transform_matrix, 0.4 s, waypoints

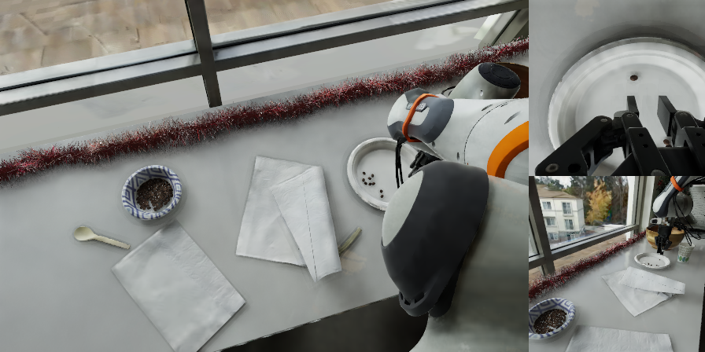R 529 -314 62, 1 1 -100, -92 40 0, 26. Camera 144 92 826, 45 -2 -89, -5 -100 1
matrix: -0.403 -0.915 0.007 0.529 -0.915 0.403 0.013 -0.314 -0.015 -0.001 -1.000 0.062; gripper: 0.026

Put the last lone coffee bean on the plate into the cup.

matrix: -0.387 -0.922 -0.001 0.529 -0.922 0.387 0.005 -0.325 -0.004 0.003 -1.000 0.011
